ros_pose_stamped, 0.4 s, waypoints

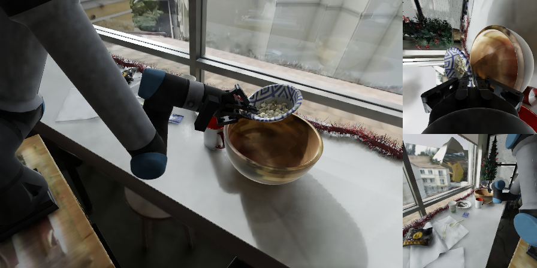R 577 -282 229, 74 -58 -35, -28 21 -94, 11. Camera 137 -539 587, 52 53 -67, 73 -68 2
pose: {position: {x: 0.5772, y: -0.2815, z: 0.2291}, orientation: {x: -0.361, y: 0.738, z: -0.512, w: 0.251}}
gripper: {position: 0.0114}

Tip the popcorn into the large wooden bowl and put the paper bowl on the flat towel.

pose: {position: {x: 0.5822, y: -0.3017, z: 0.2120}, orientation: {x: -0.405, y: 0.712, z: -0.530, w: 0.217}}
gripper: {position: 0.0115}
